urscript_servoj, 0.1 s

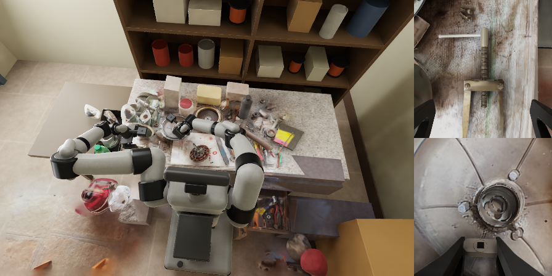R joints -57 -10 -84 -56 72 39 8, 448 168 29, 25 36 -90, 83 -56 0, 26. L joints -24 107 -42 -117 19 -12 -53, 323 354 122, 2 -37 -93, -100 -1 -2, 82. Camera -199 -32 1178, 48 2 -88, 7 -100 2
servoj([-0.9916, -0.1730, -1.4614, -0.9840, 1.2574, 0.6889, 0.1440]) # right
rq_move(183) # right
servoj([-0.4152, 1.8664, -0.7270, -2.0365, 0.3373, -0.2008, -0.9290]) # left
rq_move(23) # left

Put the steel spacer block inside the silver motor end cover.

servoj([-0.9928, -0.1745, -1.4622, -0.9820, 1.2595, 0.6889, 0.1435]) # right
rq_move(255) # right
rq_move(21) # left
